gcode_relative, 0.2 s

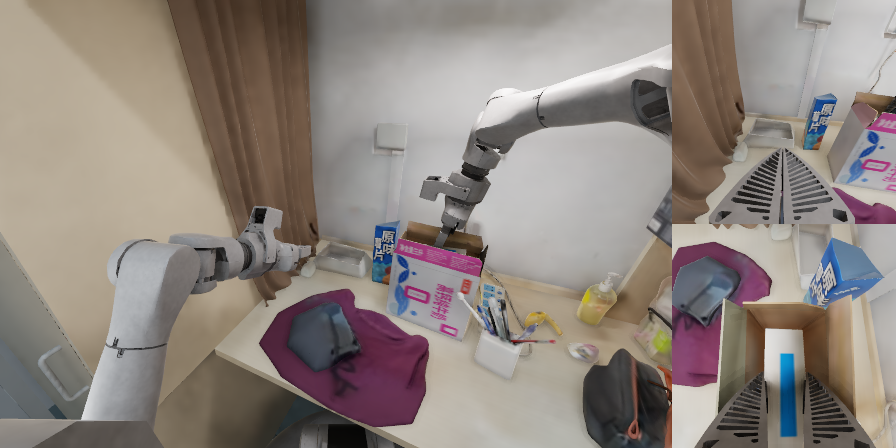R 394 -249 228, 13 16 -98, 87 -49 4, 50. L 358 101 261, 79 -41 -45, -40 -91 12, 0. Base. Camera -241 24 647, 89 0 -46, 0 -100 0

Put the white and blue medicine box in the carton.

T1 G91 G1 X-0.2 Y0.3 Z-35.3 A-0.1 B0.1 C0.0 S30.5
